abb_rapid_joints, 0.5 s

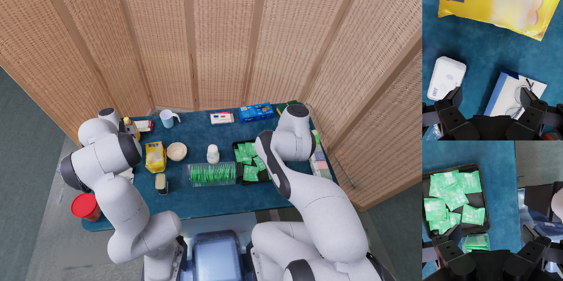R joints 0 -41 -1 -154 0 111 44, 323 -253 317, -2 0 -100, -100 -1 2, 85. L joints 27 18 1 -127 6 138 44, 462 498 103, -13 1 -99, -91 -40 11, 82. Camera -152 1 1215, 54 3 -84, 2 -100 -2
T_ROB_R: MoveAbsJ [0.0,-41.2,-0.6,-153.7,-0.2,111.3,44.4], vmax, fine, tool0;
T_ROB_R: g_MoveTo 85.0;
T_ROB_L: MoveAbsJ [26.5,17.6,0.8,-126.8,5.6,137.8,44.2], vmax, fine, tool0;
T_ROB_L: g_MoveTo 81.9;

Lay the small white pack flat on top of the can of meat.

T_ROB_L: MoveAbsJ [38.2,31.4,-7.2,-109.6,-4.0,136.8,78.0], vmax, fine, tool0;
T_ROB_L: g_MoveTo 82.3;
